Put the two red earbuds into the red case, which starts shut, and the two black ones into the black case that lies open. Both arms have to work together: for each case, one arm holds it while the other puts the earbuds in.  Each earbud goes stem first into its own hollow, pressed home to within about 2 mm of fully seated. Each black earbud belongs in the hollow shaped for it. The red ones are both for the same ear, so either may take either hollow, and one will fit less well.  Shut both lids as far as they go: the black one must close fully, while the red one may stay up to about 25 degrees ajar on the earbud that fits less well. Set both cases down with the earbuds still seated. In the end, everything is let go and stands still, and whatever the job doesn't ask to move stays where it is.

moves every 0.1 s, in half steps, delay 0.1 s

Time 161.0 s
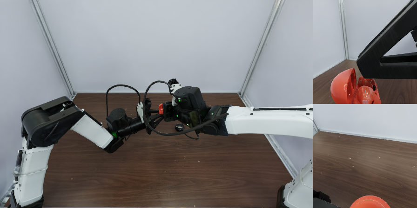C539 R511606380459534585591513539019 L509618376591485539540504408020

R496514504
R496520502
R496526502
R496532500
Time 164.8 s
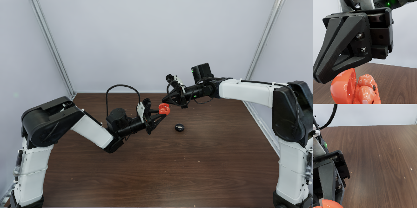C539 R505609392406533505505498600004 L509618376591485539540504408020

R498500494
R500498496
hold
hold
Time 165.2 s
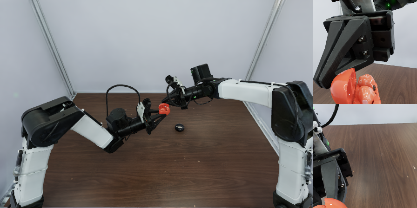C539 R505610391406534504504499600004 L509618376591485539540504408020

R500496500
R500494500
R500494502
R500494502
R500494502
R500494502
R498494498 L496500508500498500490
R496492494502498500500 L489502514
R494490492 L487502517500496500490
R494486490 L485502521500494500490
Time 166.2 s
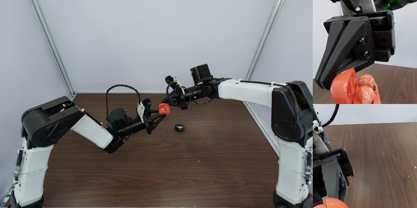C539 R505610390406535503503500600004 L509618376591485539540504408020

R492486490504498502500 L483500523500494500490
R493486488 L483498523500492500490
R491488488504496502500 L479498527500492500490
R489490485 L479498531500490500490
